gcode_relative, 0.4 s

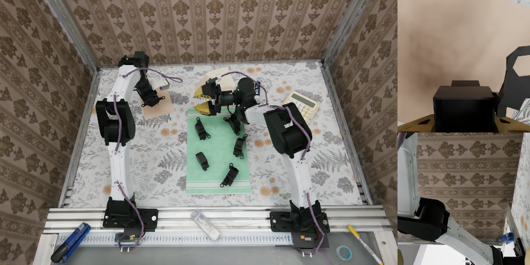R 400 59 180, -16 99 6, -3 5 -100, 78. L 494 273 61, 9 -9 -99, -83 -55 -3, 30. Camera -146 -2 943, 47 6 -88, 3 -100 -5

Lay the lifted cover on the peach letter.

T1 G91 G1 X0.0 Y0.0 Z0.0 A0.0 B0.0 C0.0 S78.4
T2 G91 G1 X-0.5 Y0.0 Z-8.1 A-0.1 B0.2 C0.1 S0.0
